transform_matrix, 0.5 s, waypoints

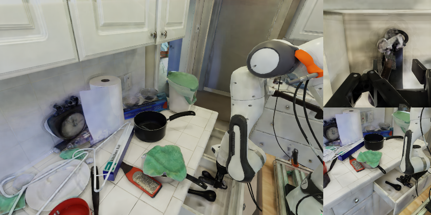R 299 -80 -158, -1 0 -100, -3 100 0, 58. Camera 347 535 598, 39 -76 -52, -87 -49 6
matrix: -1.000 -0.027 -0.006 0.299 -0.027 1.000 -0.002 -0.080 0.006 -0.001 -1.000 -0.158; gripper: 0.058

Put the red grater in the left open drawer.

matrix: -0.999 -0.029 -0.028 0.299 -0.030 0.999 0.024 -0.075 0.027 0.025 -0.999 -0.016
